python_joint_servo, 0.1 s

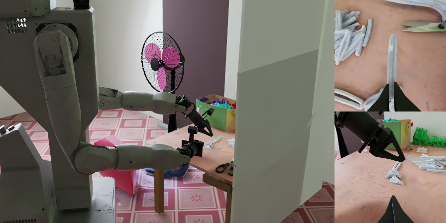R joints -7 -11 22 76 -9 6 41, 595 35 91, 49 87 -11, 87 -49 0, 0. L joints 15 21 -20 -80 10 38 22, 691 160 78, 63 -39 -67, -53 -85 1, 6. Torso joints -555. Base. Camera 229 -1640 879, 12 93 -34, 99 -13 0
right.servo_j([-0.124, -0.196, 0.388, 1.329, -0.153, 0.111, 0.720])
right.gripper.move(0.000)
left.servo_j([0.260, 0.365, -0.350, -1.401, 0.168, 0.669, 0.386])
left.gripper.move(0.006)
torso.move(-0.555)
base.move(0.000, 0.000, 0.000)

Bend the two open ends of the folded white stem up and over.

right.servo_j([-0.191, -0.169, 0.417, 1.210, -0.165, 0.160, 0.793])
left.servo_j([0.229, 0.429, -0.374, -1.463, 0.180, 0.638, 0.476])
left.gripper.move(0.000)
